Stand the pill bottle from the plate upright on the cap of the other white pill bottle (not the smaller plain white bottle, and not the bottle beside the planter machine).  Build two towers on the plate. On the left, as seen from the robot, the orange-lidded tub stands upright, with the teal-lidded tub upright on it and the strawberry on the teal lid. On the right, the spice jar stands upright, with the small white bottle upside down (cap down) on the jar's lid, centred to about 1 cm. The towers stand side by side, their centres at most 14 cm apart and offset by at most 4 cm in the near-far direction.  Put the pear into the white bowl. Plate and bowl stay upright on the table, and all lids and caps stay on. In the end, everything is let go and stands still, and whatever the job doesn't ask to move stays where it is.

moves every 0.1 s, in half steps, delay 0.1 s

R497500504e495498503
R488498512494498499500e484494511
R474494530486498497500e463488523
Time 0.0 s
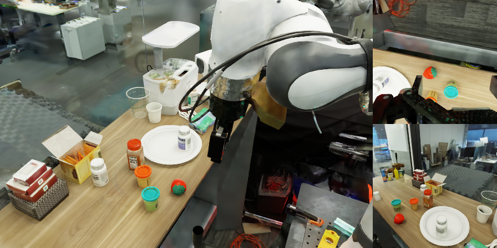C535 R518608380499598521465520408083e636531348

R455492554478496496500e437482541
R437492582468496496500e407476560
R423498614460496494500e381478577
R418508649458496494500e358482593
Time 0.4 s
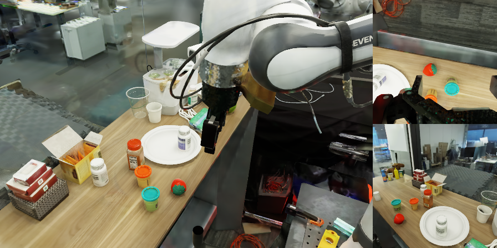C535 R513607387499599513466512407083e630529353

R420522684458498494500e339494608
R428538716460498494500e329508618
R443556746464500495500e323528627
R464572770470498496500e320548632
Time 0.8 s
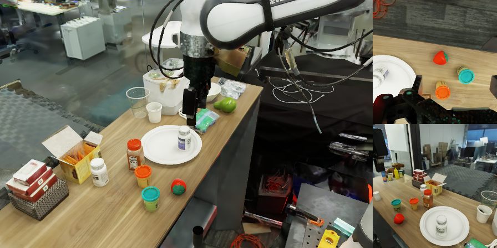C535 R505611415499600494466494406083e612528366

R475554695478498496500e365544598
R493564704485496495500e369560601
R515570717491494494500e374576604
R544580751495492493500e372596614
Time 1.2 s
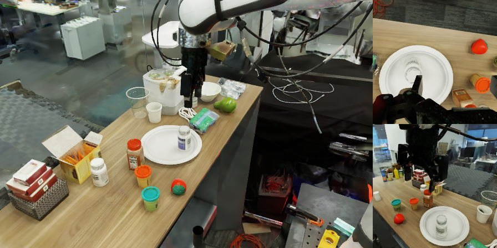C535 R504622450500599485465486407083e593534382

R538560693497494493500e401580591
R552568697500490490500e405596594
R561566693505484487500e409608592
R575566704509478483500e411624595
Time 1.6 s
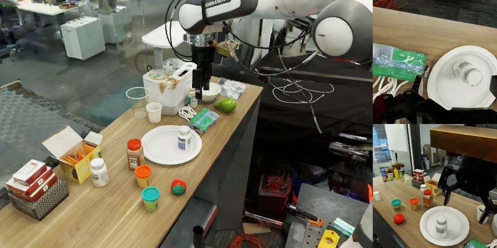C535 R514633481504599485467487407083e579545395

R585568702512472480500e418636596
R583564683511468476500e430640590
R570556654509466473500e442636580
R552546624509466475500e454626569
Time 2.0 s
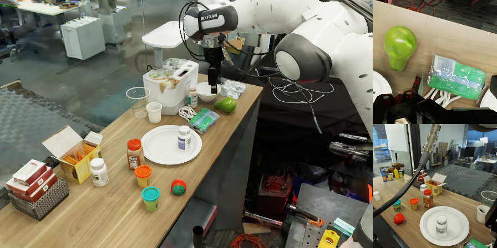C535 R529643509514599492477495403083e570559406

R534536596506468477500e465610554
R521526569504474480500e476590542
R509514547503480486500e486566532
R503504527500488492500e494544523
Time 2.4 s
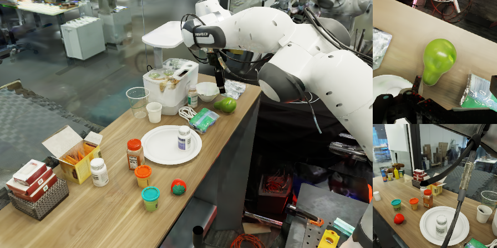C535 R536650523526597499490501401083e564573413

R499498514499492496500
R498492508
R499492506
R499492504
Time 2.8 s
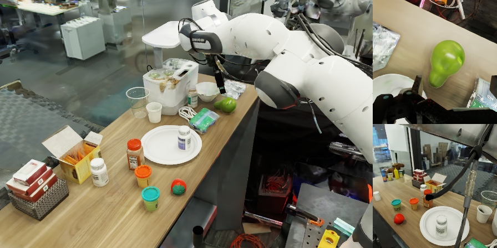C535 R536650525529596501494503400083e563577414

R500496502
R499498504
hold
hold
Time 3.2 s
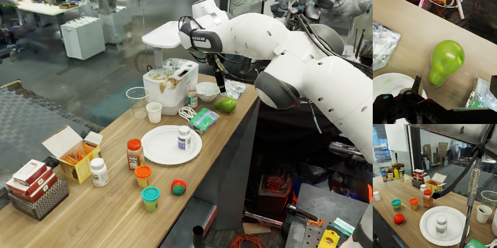C535 R536650526528596500495502400083e564577415

hold
hold
hold
hold
